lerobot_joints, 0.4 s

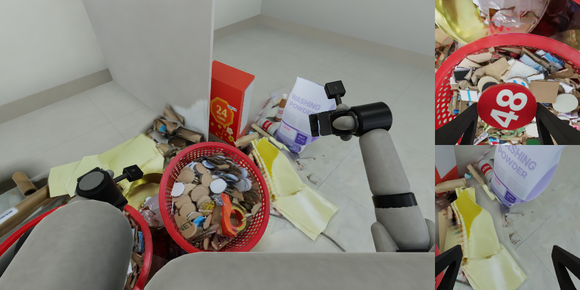R joints 0 20 4 -126 7 73 -1, 591 -284 477, 75 -13 -65, 2 -98 22, 89. L joints 25 57 9 -135 -39 64 -76, 385 373 327, 13 8 -99, -70 -70 -15, 55. Torso joints 178. Base. Camera 65 60 914, 70 0 -72, 0 -100 0
{"right_j1.pos": -0.3, "right_j2.pos": 20.0, "right_j3.pos": 4.3, "right_j4.pos": -126.2, "right_j5.pos": 6.9, "right_j6.pos": 72.7, "right_j7.pos": -1.4, "right_grip.pos": 99, "left_j1.pos": 24.7, "left_j2.pos": 56.5, "left_j3.pos": 9.4, "left_j4.pos": -135.1, "left_j5.pos": -39.0, "left_j6.pos": 63.9, "left_j7.pos": -75.6, "left_grip.pos": 61, "t1.pos": 178.1, "forward.pos": 0.0, "left.pos": 0.0, "turn_left.pos": 0.0}

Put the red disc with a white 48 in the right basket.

{"right_j1.pos": -0.3, "right_j2.pos": 20.0, "right_j3.pos": 4.3, "right_j4.pos": -126.2, "right_j5.pos": 6.9, "right_j6.pos": 72.7, "right_j7.pos": -1.4, "right_grip.pos": 98, "left_j1.pos": 11.2, "left_j2.pos": 58.0, "left_j3.pos": -10.6, "left_j4.pos": -139.1, "left_j5.pos": -47.1, "left_j6.pos": 73.8, "left_j7.pos": -77.2, "left_grip.pos": 54, "t1.pos": 178.1, "forward.pos": 0.0, "left.pos": 0.0, "turn_left.pos": 0.0}
